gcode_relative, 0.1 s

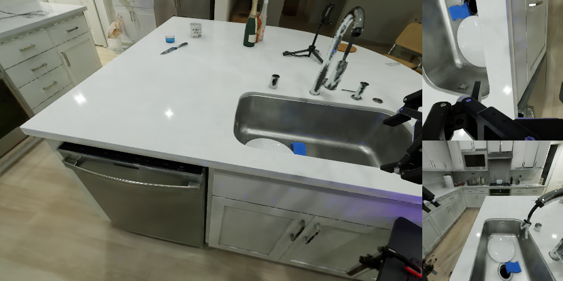R 396 5 268, 34 -35 -87, -36 81 -46, 89. Camera 452 431 525, 48 -54 -69, -72 -69 4

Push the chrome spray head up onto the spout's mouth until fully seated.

G91 G1 X14.4 Y-21.8 Z5.6 A-4.5 B0.6 C2.6 S88.6
